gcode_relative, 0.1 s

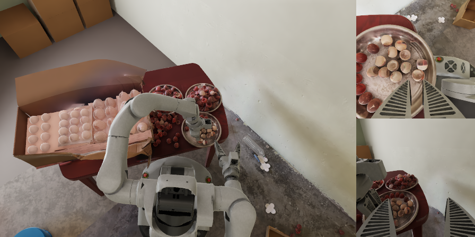R 360 -268 202, 94 -2 -35, -3 -100 0, 119. L 450 -118 66, 5 -21 -98, -100 -9 -3, 26. Camera -152 -1 1328, 50 1 -87, 7 -100 2

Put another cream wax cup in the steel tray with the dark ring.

T2 G91 G1 X1.8 Y4.5 Z3.3 A0.9 B0.0 C-3.8 S26.6
